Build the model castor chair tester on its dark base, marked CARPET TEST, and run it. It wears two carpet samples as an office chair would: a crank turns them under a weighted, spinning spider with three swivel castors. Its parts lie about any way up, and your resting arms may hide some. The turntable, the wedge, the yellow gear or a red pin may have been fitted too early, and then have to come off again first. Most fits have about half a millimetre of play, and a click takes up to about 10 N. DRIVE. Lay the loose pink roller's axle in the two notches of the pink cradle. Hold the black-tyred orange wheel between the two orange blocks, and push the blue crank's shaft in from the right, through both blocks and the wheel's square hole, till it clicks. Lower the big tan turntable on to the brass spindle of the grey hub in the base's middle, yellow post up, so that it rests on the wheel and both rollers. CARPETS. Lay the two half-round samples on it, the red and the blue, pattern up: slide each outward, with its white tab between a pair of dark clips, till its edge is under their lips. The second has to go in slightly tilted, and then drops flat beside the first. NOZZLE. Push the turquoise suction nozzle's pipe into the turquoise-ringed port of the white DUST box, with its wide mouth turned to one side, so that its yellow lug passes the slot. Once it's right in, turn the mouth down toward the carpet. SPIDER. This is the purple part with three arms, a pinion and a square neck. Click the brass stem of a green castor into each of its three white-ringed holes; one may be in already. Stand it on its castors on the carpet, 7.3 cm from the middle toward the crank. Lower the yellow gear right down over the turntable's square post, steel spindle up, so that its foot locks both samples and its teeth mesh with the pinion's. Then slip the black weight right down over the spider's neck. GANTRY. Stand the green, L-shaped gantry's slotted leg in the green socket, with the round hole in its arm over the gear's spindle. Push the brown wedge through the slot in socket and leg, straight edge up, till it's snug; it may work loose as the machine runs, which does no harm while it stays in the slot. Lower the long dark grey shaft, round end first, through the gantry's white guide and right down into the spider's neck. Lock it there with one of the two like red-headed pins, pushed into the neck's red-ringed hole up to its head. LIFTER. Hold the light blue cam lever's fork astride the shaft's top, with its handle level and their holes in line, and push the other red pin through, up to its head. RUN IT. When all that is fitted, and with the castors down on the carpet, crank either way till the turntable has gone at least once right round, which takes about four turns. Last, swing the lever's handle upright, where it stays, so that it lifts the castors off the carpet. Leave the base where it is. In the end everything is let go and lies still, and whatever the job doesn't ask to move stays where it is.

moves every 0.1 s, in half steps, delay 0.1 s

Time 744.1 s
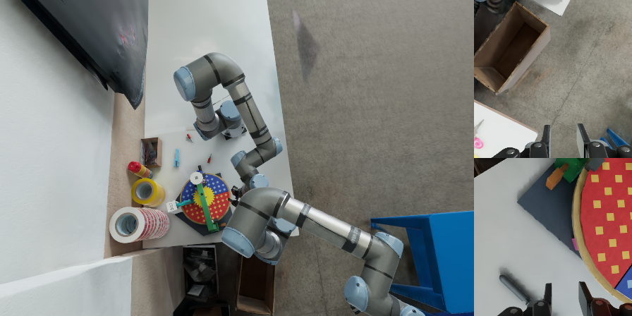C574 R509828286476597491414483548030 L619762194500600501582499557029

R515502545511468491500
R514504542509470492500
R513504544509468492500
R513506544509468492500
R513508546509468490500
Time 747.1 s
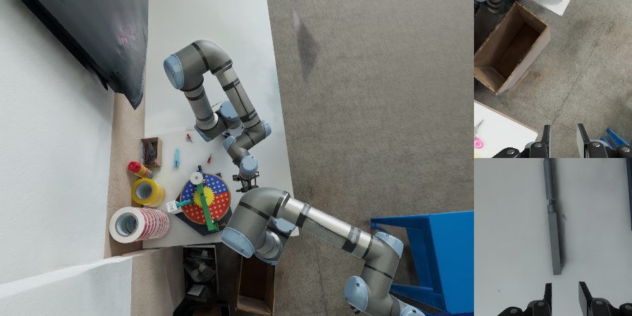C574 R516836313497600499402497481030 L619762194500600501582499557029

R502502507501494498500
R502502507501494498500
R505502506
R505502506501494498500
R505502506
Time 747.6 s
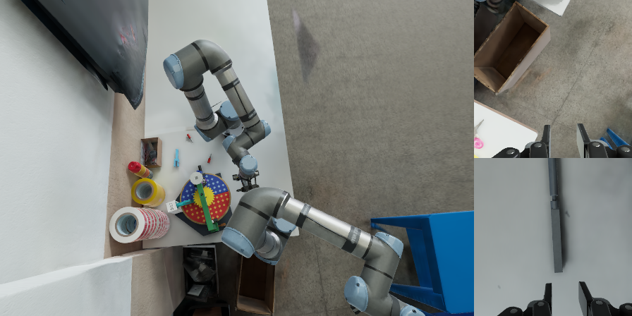C574 R516837314497600500402497479030 L619762194500600501582499557029

R503500505
R501500504
hold
hold
hold
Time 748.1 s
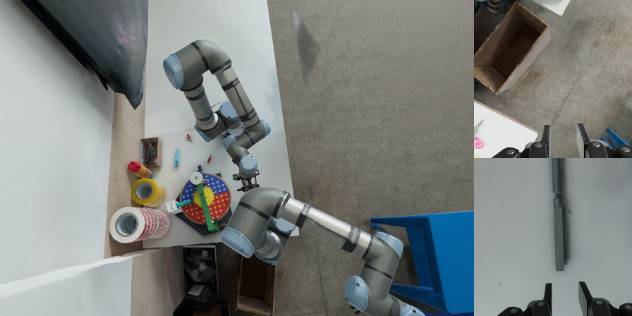C574 R516838315498600500403498477030 L619762194500600501582499557029

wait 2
R503510499499498497500
R502522501
R502534501
R500542500
R500540500
R500540500
R498538499
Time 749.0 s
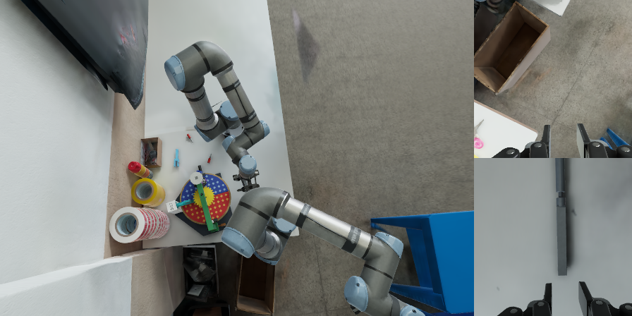C574 R517841315499600499403499476030 L619762194500600501582499557029

R498536499
R498534499
R497532501
R497530501
R497522501
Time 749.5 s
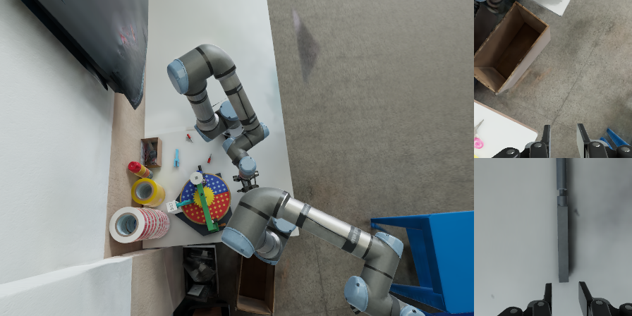C574 R517847315499600499403499476030 L619762194500600501582499557029

R498522499
R498520499
R498520499
R498518499
R498518499
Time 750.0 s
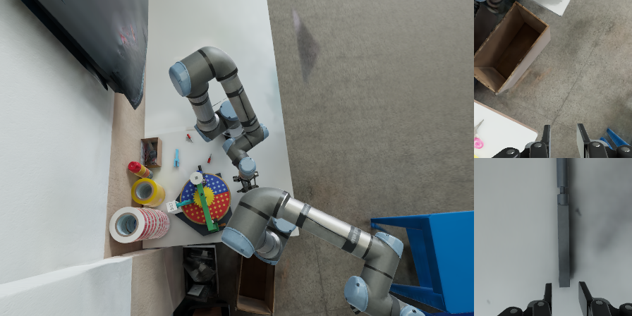C574 R517850315499600499403499476030 L619762194500600501582499557029

R497516501
R497516501
R499514502
R500514500
R500512500
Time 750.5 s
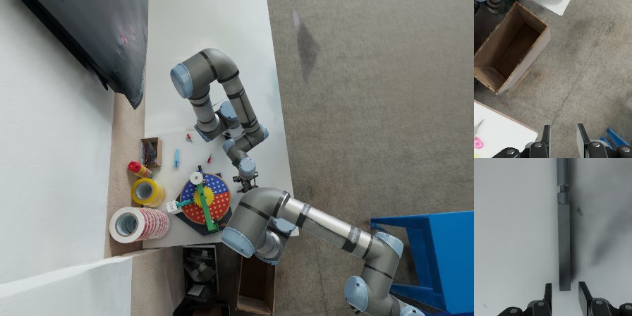C574 R517852315499600499403499476030 L619762194500600501582499557029

R500510500
R498510499
R498510499
R497510501
R497510501
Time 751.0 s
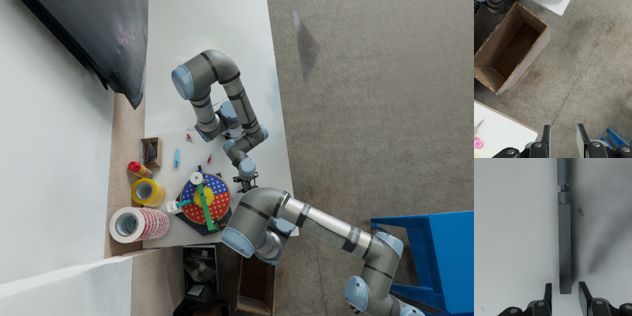C574 R517854315499600499403499476030 L619762194500600501582499557029

R497510501
R498510499
R500510500
R500510500
R498508499
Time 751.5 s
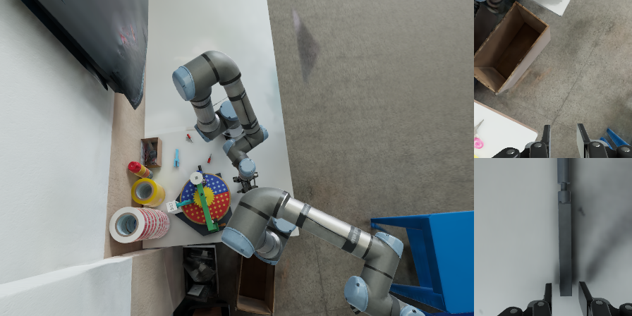C574 R517855315499600499403499476030 L619762194500600501582499557029

R497506501
R497504501
R497504501500500500470
R498502499500500500470
R500502500500500500470
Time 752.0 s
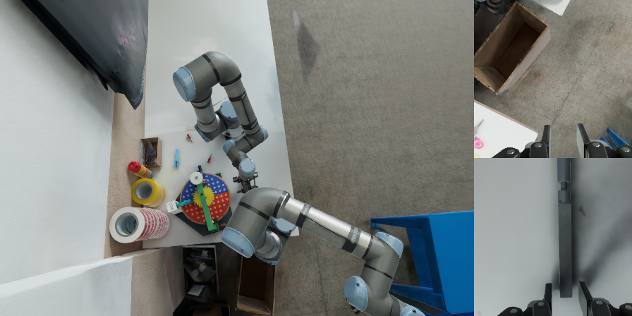C574 R517855315499600499403499476030 L619762194500600501582499557029

hold
R500502500500500500478
R500500500500500500488
R500500500500500500488
R499500502500500500488
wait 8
R499470502
R499442502
